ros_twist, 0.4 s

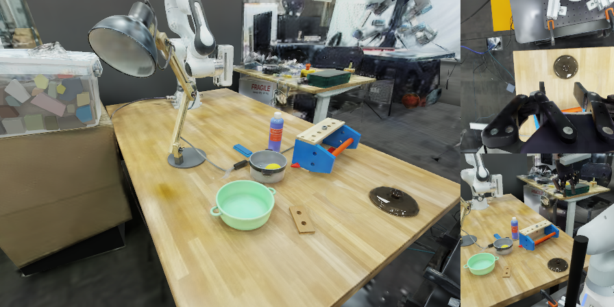R 325 -111 434, -19 -15 -97, 14 97 -17, 47. Camera 228 597 449, 69 -52 -50, -60 -80 0

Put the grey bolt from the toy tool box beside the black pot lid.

twist: {linear: {x: 0.099, y: -0.003, z: -0.067}, angular: {x: 0.06, y: -0.06, z: 0.13}}
gripper: {position: 0.044}
